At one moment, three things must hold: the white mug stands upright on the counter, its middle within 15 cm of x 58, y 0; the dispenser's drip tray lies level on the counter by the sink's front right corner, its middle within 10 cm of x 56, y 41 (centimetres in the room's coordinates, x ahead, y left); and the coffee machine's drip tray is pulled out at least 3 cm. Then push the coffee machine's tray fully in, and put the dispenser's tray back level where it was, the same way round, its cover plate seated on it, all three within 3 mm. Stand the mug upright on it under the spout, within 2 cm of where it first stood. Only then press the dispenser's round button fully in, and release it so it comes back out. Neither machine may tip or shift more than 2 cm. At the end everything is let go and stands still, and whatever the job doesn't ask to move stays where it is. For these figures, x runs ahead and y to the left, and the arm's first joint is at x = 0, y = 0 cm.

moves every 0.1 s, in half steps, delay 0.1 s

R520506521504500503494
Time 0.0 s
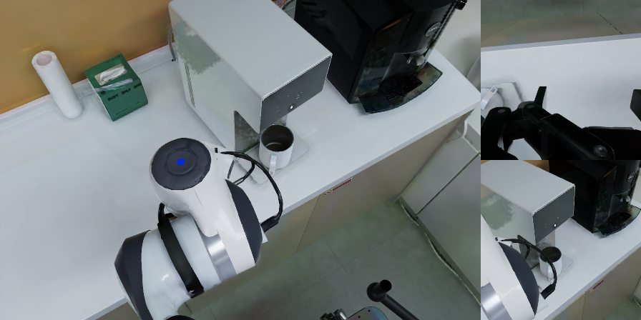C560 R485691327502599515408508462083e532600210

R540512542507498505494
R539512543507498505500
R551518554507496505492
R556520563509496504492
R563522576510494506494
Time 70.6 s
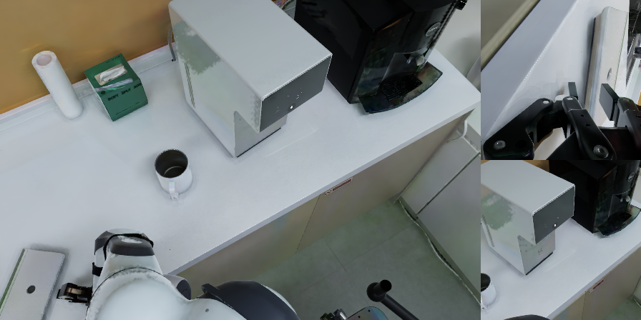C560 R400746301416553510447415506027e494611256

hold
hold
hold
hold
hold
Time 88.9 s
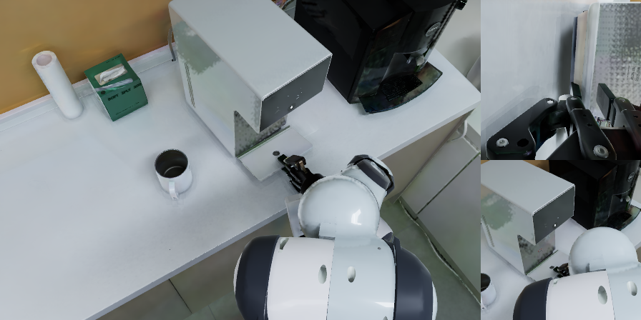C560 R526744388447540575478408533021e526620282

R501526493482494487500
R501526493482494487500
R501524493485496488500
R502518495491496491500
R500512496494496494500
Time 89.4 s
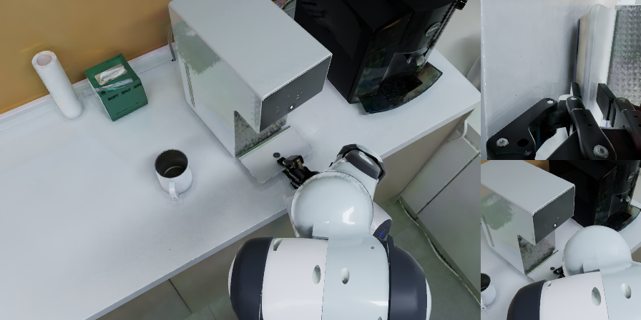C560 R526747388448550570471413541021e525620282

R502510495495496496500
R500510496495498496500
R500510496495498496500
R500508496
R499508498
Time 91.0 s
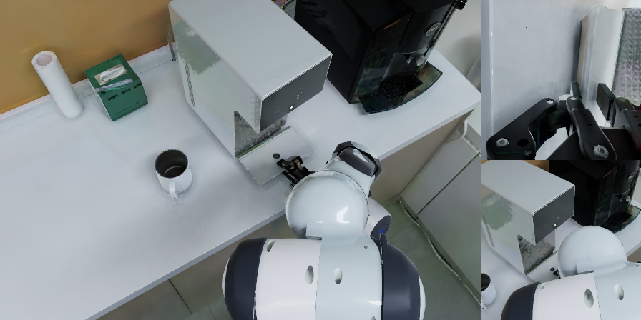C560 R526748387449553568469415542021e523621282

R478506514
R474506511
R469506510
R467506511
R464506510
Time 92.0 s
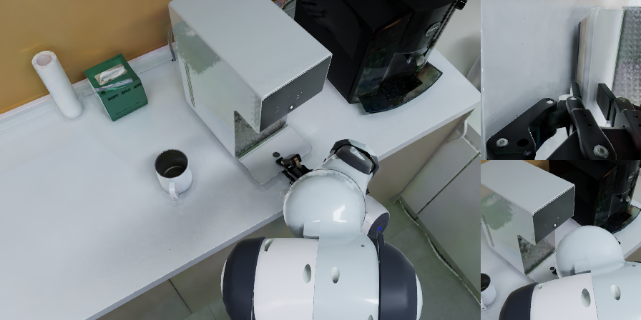C560 R525748388449553568468415543021e523621282

R461506538
R465506532
R467506527
R471506522
R475506518
R477506512
R479506511
R479506511
R479506511
R479506511
R479506511
R479506511
R479506511
R479506511
R479506511
R479506511
R479506511
R479506511
R479506511
R479506511
R481506510
R484506508
R477506508
R471506509
R469506510
R466506509
R469506514
R473506517
R467506524
R463506529
R458506536
R453506540
R460506535
R463506529
R466506525
R469506519
R473506514
R476506510
R476506510
R476506510
R476506510
R476506510
R476506510
R476506510
R476506510
R476506510
R476506510
R476506510
R476506510
R476506510
R476506510
R476506510
R480506509
R484506508
R478506509
R471506509
R469506510
R466506509
R469506514
R473506517
R467506524
R460506532
R457506539
R452506546
R457506539
R460506532
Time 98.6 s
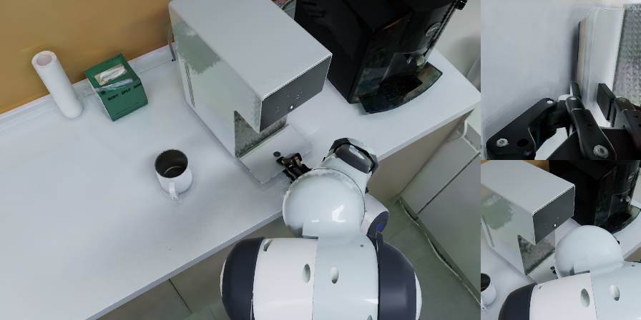C560 R526748389450554568468416544021e522621282

R464506526
R467506522
R471506518
R474506511
R476506510
R476506510
R476506510
R476506510
R476506510
R476506510
R476506510
R476506510
R476506510
R476506510
R476506510
R476506510
R476506510
R476506510
R486506507
R495506503
R495506503502496504479
R495506503502496504479
R495506503502496504479
R495506503
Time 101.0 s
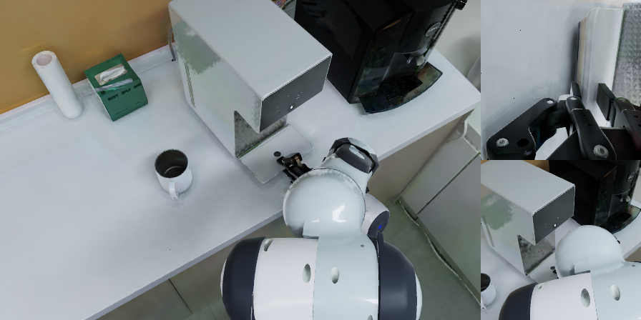C560 R526748389450554568468416543021e523621282

R495508503
R495508503
R495508503
R495508503
R494508501
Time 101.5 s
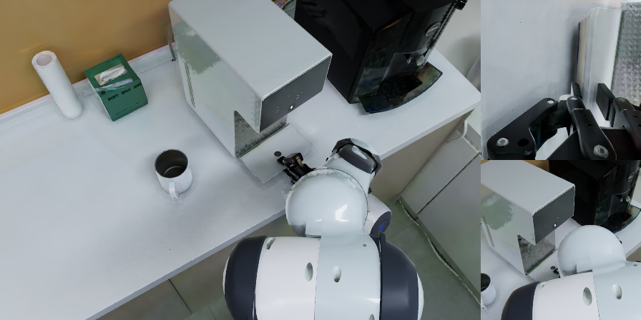C560 R526747389449553568469415543020e523621282

R495500498503500501490
R498494496
R501486493506500503490
R502480490507500505490
R503474485510500506490
R506470481513500507490
R508464476517500511490
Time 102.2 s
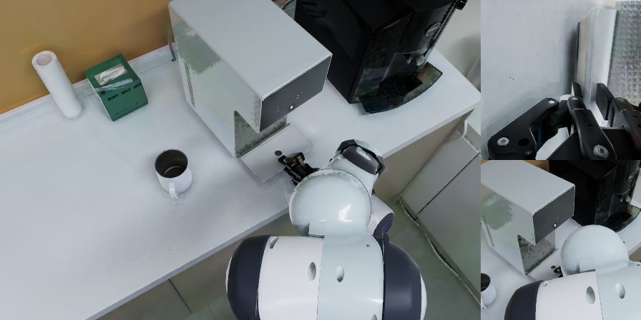C560 R526746389447550569471413541018e524621282

R511456469523502513490
R506458468526502516490
R501458468529504516485
R501466472523506510486
R502474478516506505488
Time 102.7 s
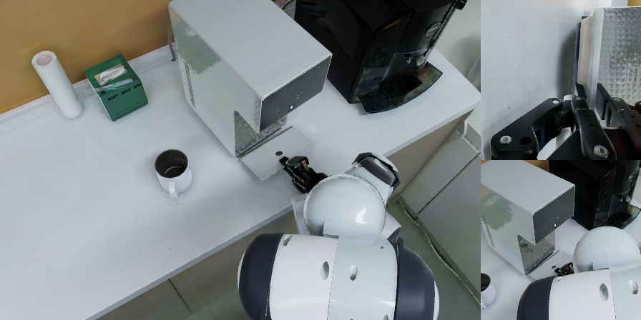C560 R526742387441537572479407531012e527621282

R501478484510506502489
R501478488509504500489
R502478490508504498489
R502478490508504498490
R502478490508504498490
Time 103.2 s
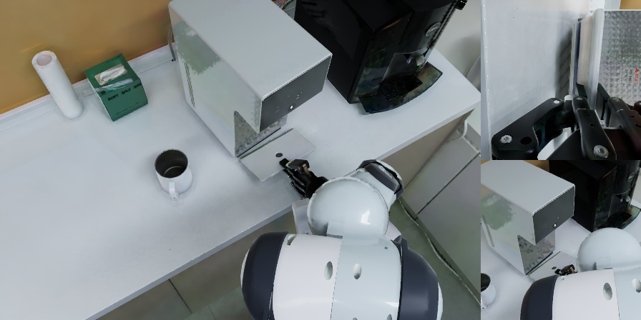C560 R526742386441534573481406529011e528621282

R503478492506504499490
R503480494
R502482499
R501488502
R499494503
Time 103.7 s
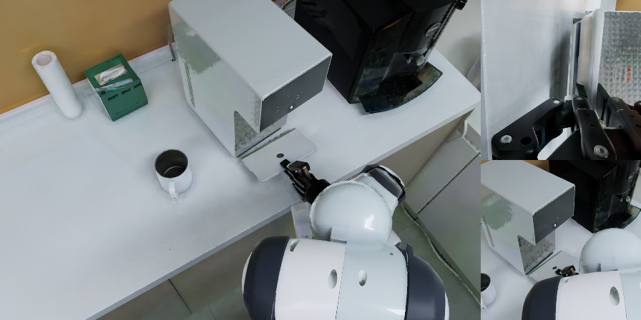C560 R527740384443532576481405526011e529619280

hold
R499506503
R501506502
R501506502
R501506502
R501506502
R501506502
R501506502
R501506502
R497508506498496501490
R492510511500492500490
R491508514500490500490
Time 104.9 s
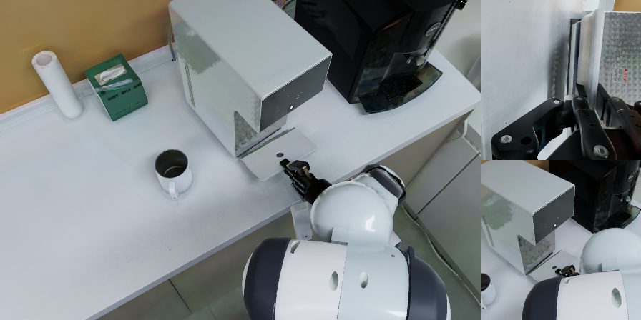C560 R526739384443532576481405526011e529619280

R486510516501488502490
R484510517500486500490
R486510516500486500490
R491508514498488501490
R494506510498490501490
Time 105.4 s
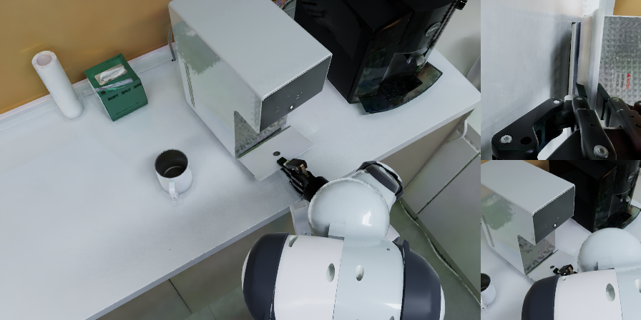C560 R524740386440531574480405524011e529621282

R497504506498492501490
R498502505497494504490
R497500504497494504490
R497500504497494504490
R497500504
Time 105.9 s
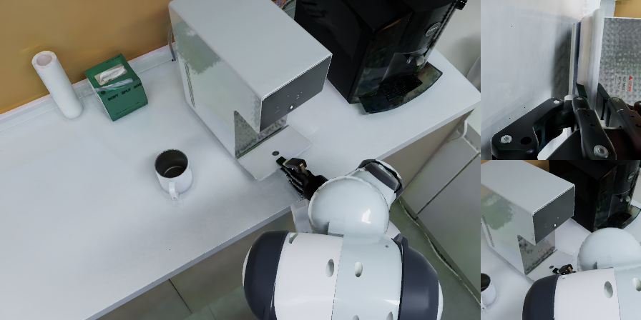C560 R524741386438531572479405523011e529622283

R497500504
hold
hold
hold
hold
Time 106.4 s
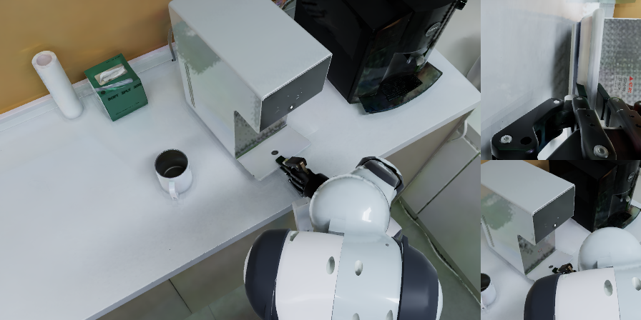C560 R524741387437531571480405524011e529623284

hold
R497502504
R494506510
R492510511498500496514
R494514510494502492500
R497518508489504488509
R500526504482506483500
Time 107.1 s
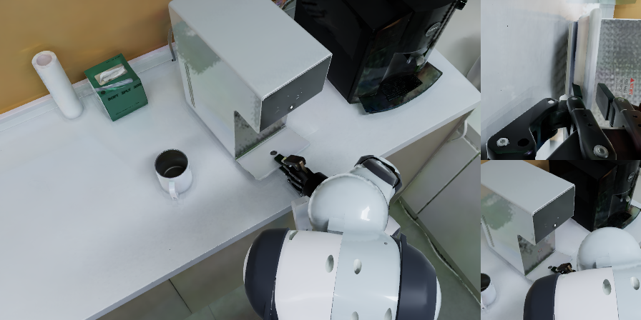C560 R523742388436532570480405524022e529623284

R500528500479508482500
R498524496479510482500
R497516495482510483500
R498514492482510483500
R500514491482510483500
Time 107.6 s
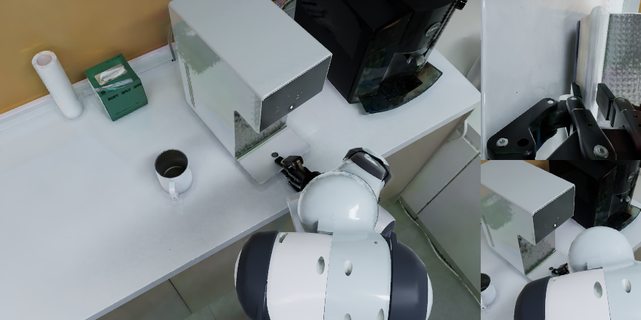C560 R524747388442544569473410534020e526623284

R500510491485510485500
R500508491489508488500
R502508490491506491500
R502508490494504492500
R502508490494504494500
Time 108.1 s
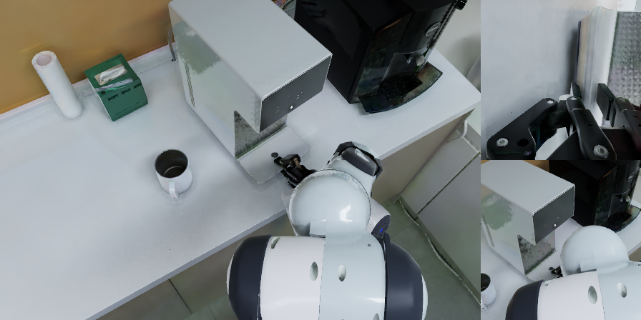C560 R524747388446549568470413539021e524621282

R502508490494504494500
R502508490494504494500
R502508490495504496500
R502510490
R502510490
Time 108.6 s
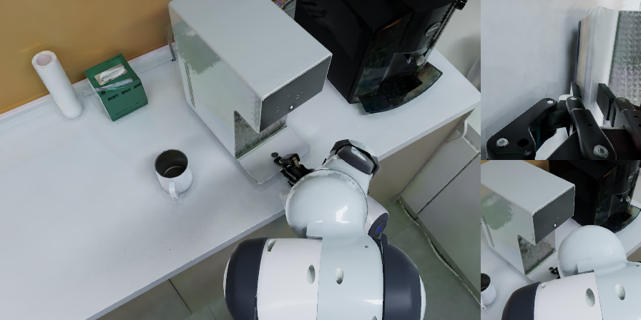C560 R524747388448552568469414541021e523621282

R502510490
R503510492
R503510492
R502508495
R502508495
R502508495
R502506495
R502506495
R502506495
R503506496
R503506496
R501506497
R501506497
R501506497
R501506497
R501506497
R497508504
R492508511
R489508517
R485508524
R481508528
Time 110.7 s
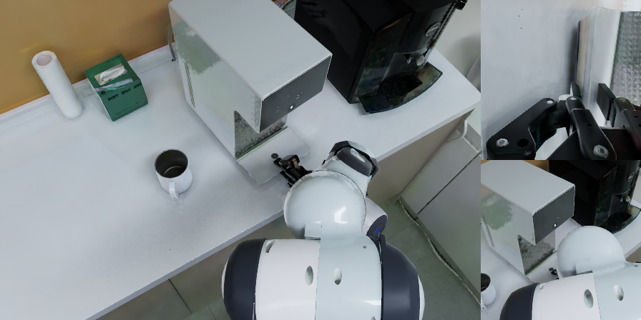C560 R524747387449552568470415542021e523620281

R478508532
R476508535
R473508539
R478508535
R481508528
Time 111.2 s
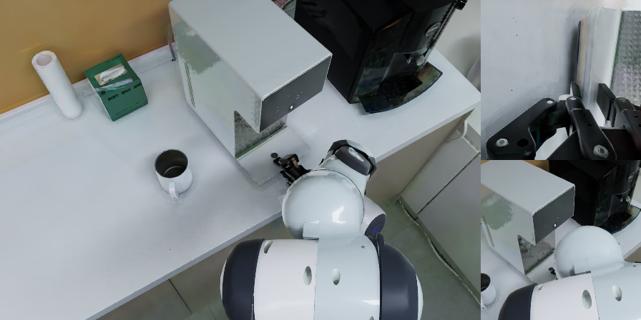C560 R523747388450553568469415543021e523620281

R486508521
R490508515
R492508511
R494508510
R494508510
R494508510
R494508510
R494508510
R494508510
R494508510
R494508510
R494508510
R494508510
R494508510
R494508510
R494508510
R494508510
R498502505
R502494499
R509488491500496500508
R516482483500496500508
R529476469501498502506
R539478459
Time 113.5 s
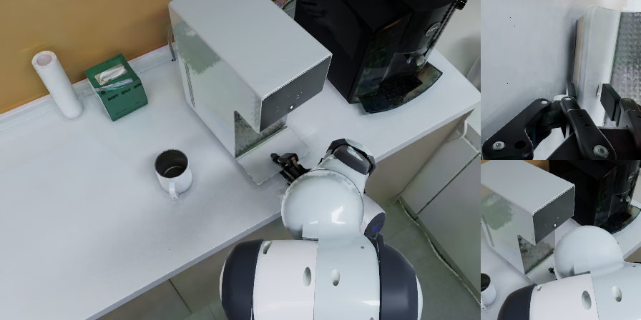C560 R523747388449553568468415543029e523620281

R544476454
R540472456
R526472468
R519470472504496503500
R513470477506496503500
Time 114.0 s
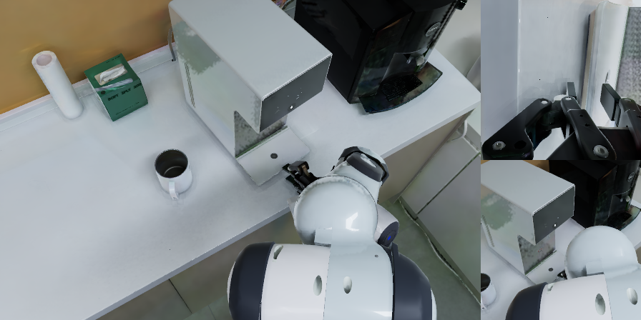C560 R530747382451555567468416545029e525618279

R514468479506496503500
R515466481506496503500
R515466481506496503500
R515464481506496503500
R512464485509498504500
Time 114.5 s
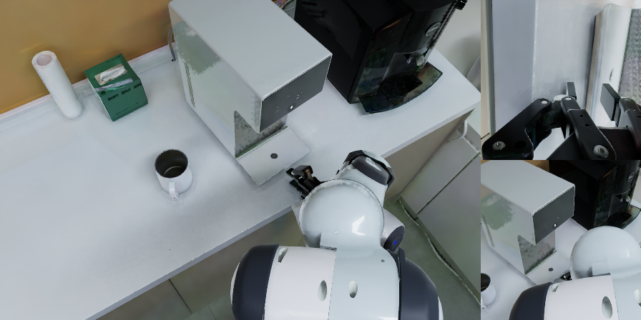C560 R532747379451556567468417546029e526617277

R508464489509498504500
R506464494509496504500
R504464498509496504500
R502464499509496504500
R502464499509496504500
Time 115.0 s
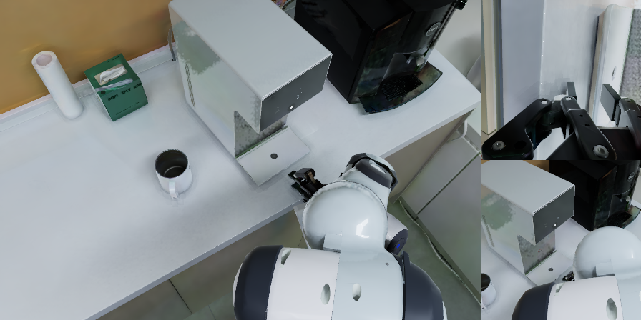C560 R533747377451556566468417546029e526616277

R501464502509498504500
R502466504508498503500
R500476504
R497486504
R496498502
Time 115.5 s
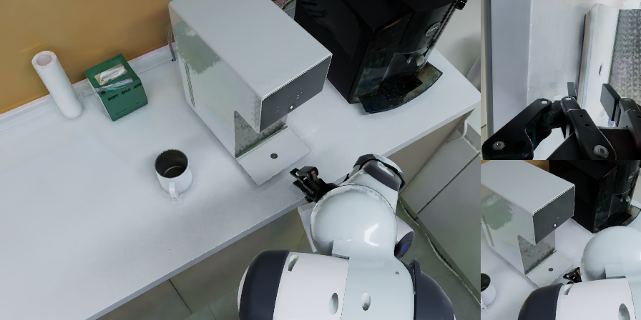C560 R534743377449553568468415542029e528615275

R498504501
R498508501
R498506501
R499506503
R499506503
R499506503
R499506503
R499506503
R499506503
R507514517
R515522533
R523528547
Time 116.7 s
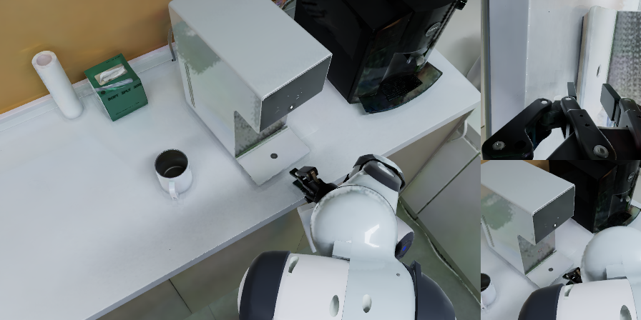C560 R533743377449553568468415542029e528615275

R528532558
R525530559
R518526560
R506518558498504505500
R497510554498504505500
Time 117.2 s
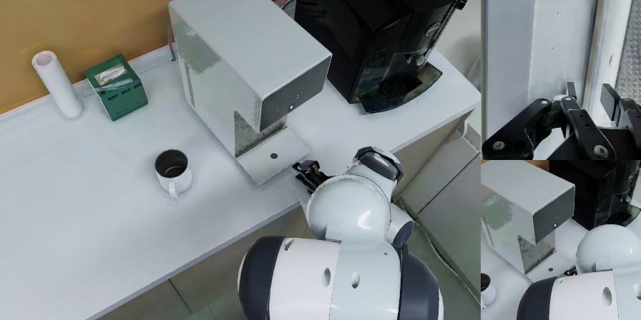C560 R536747384449553567466415541029e527620281

R490510550496504505500
R489512547496506505500
R489512547496506505500
R489514547495506503500
R489514544496508502500
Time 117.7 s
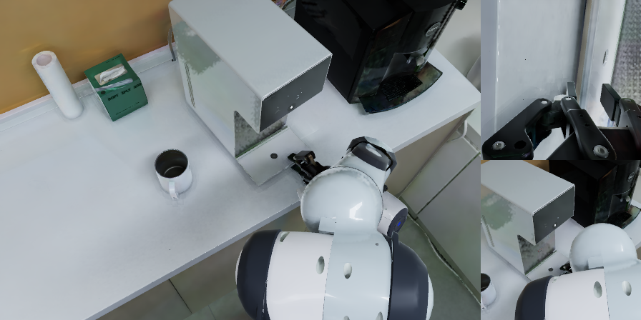C560 R533747391447552567467414540029e527623284

R492514540496508500500
R492514536494508501500
R493514533494508501500
R492514531494508501500
R493514529495508498500
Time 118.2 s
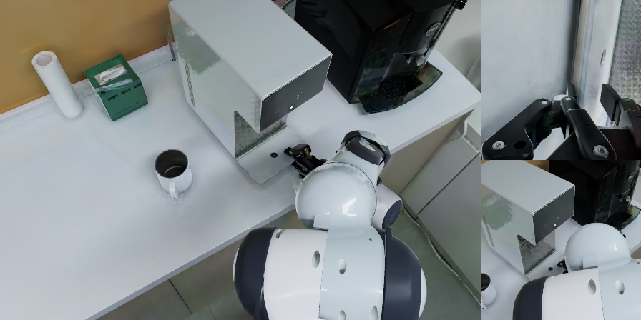C560 R531747395446551567467414539029e526625286

R492514527496508500500
R490514528494508501500
R493514522494508501500
R497514515494508501500
R501514511496506500500
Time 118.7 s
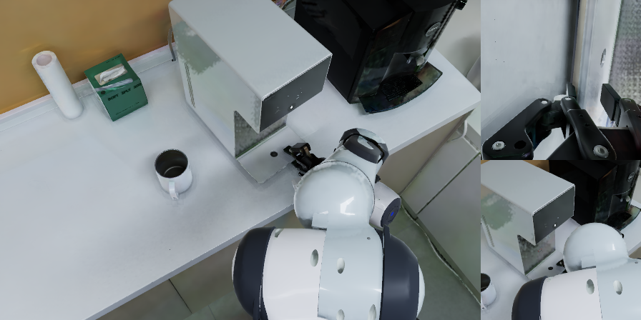C560 R531747396447551567467414540029e526625286

R502514508496506500500
R502514508496506500500
R502514508496506500500
R502514508496506500500
R502514508496506500500
R502514508496506500500
R502514508496506500500
R502514508496506500500
R502514508497504499500
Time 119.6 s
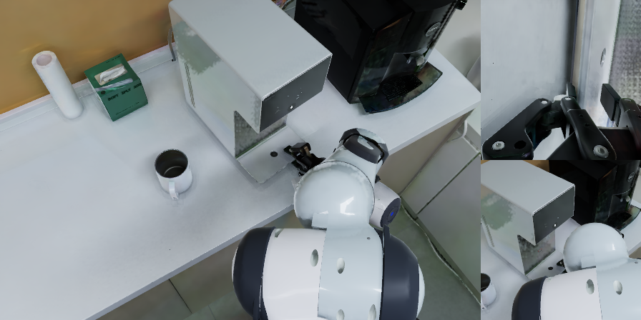C560 R531747396447551567468414541029e526625286

R502514508
R502514508
R502514508
R502514508
R502514508
R504506500
R509498491
R517494480
R523490467
R526486443
R526482425
R522480418
R515478422
R506476429
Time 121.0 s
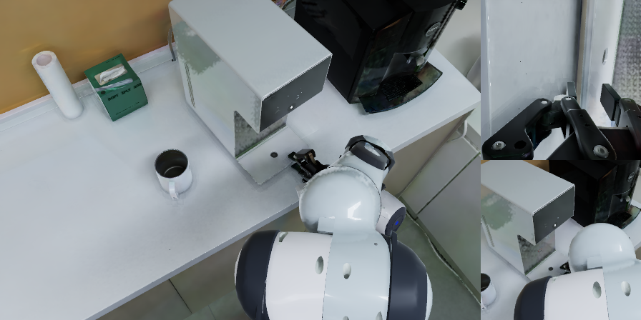C560 R533747390448552568470415543029e526622284

R501476438
R499474446
R498474454
R499472460
R500472462
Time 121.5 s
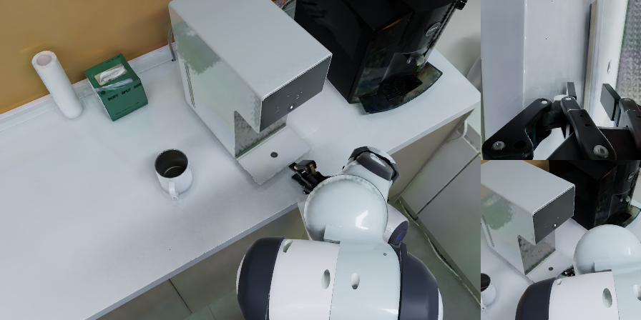C560 R533747383449553567470415544029e527619280

R501470463
R501470468
R502470474
R502472478
R504472482
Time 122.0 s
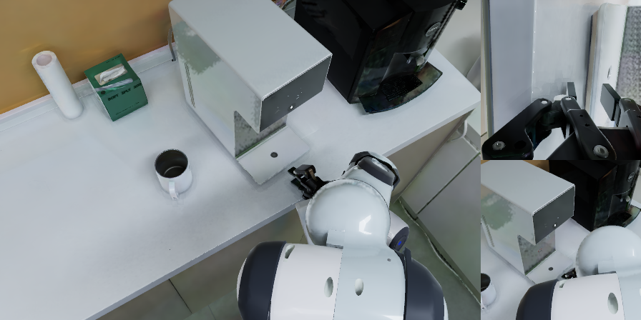C560 R533747379448553567470415544029e527617278

R505474484
R505474484
R506474486
R504476486
R502482490
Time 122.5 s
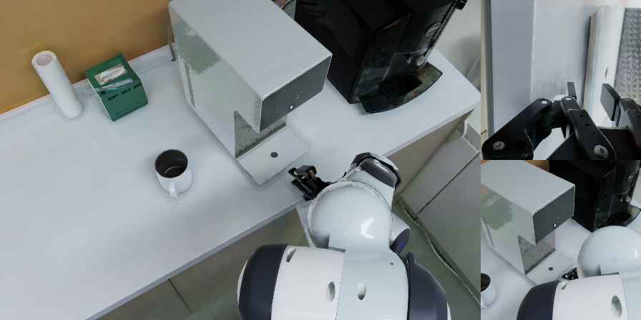C560 R533745378449553567469415543029e527616277

R499490494
hold
hold
R501506502
R502506504
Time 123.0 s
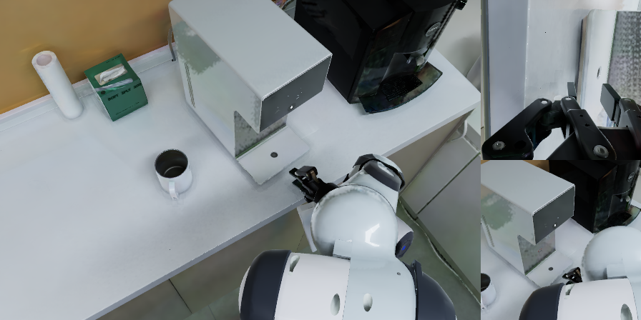C560 R533743377448552568469415542029e528614274

R502506504
R502506504
R500506504
R500506504
R500506504
R500504504
R500504504
R500502504
R500500504
R500500504
R499500503
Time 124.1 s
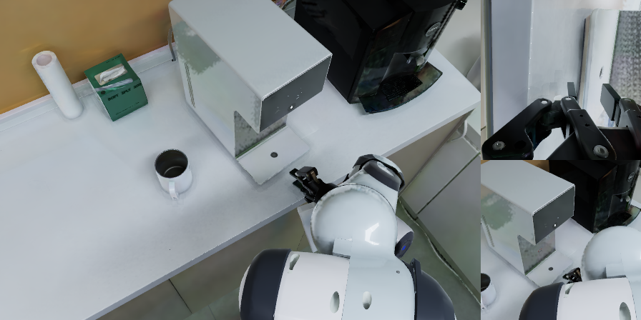C560 R533743377449553568468415542029e528615275

R499500503
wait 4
R485476485500506500500
R472452472499510498500
R445432461505502488500
R423416453508494477500
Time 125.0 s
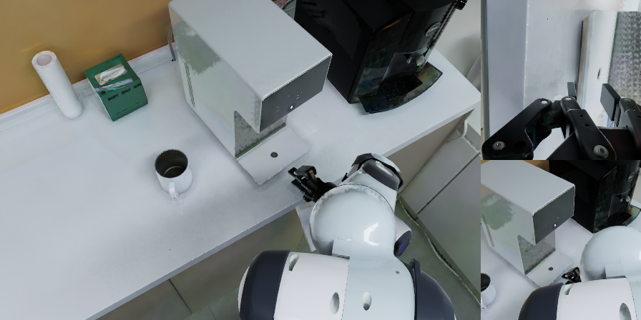C560 R532742377449553568468415542029e527614273

R412418454514482467500
R410428457517476464500
R417442462518470461505
R422454464517468459505
R426460467517468459506
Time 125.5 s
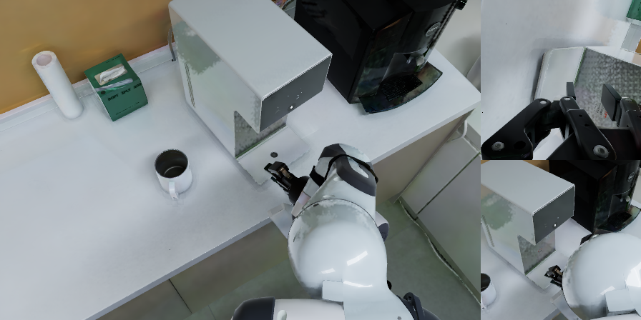C560 R516730374449555566448419528033e524607261

R426462467516466458500
R427464469516464458500
R430464471516464458500
R433466476519464458500
R436468482519464458500
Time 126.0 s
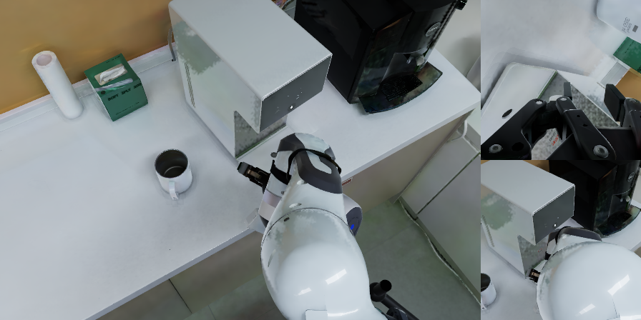C560 R501725372448561560426432505037e521604255

R441472491519464458500
R444476496521466457500
R446480501521466457500
R447484503521464457500
R447484507521464457500
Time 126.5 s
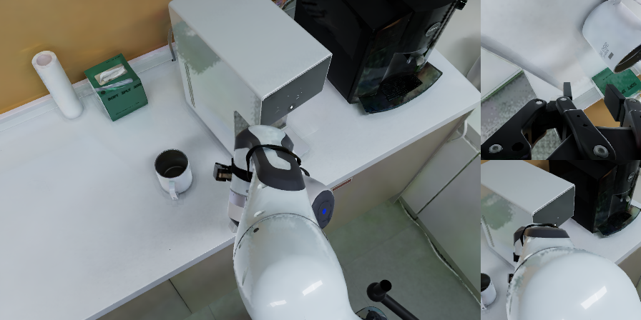C560 R488721371449566555415452478037e519603252

R449486511521464459500
R448490514523464458500
R453494514521466459500
R468500512516476467500
R473502512515480472500
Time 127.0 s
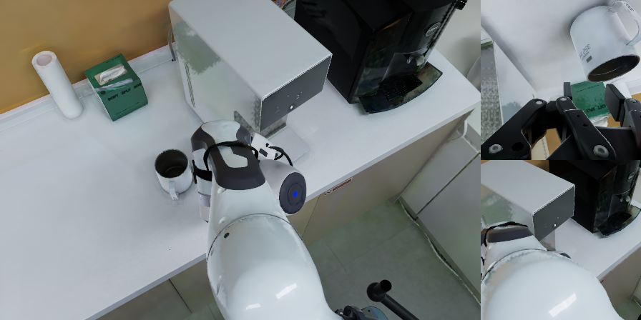C560 R477718373451570552415475453037e516604252

R479502511512484476500
R483500511512484476500
R485500510511486478500
R489498508509490482500
R489498508509492482500
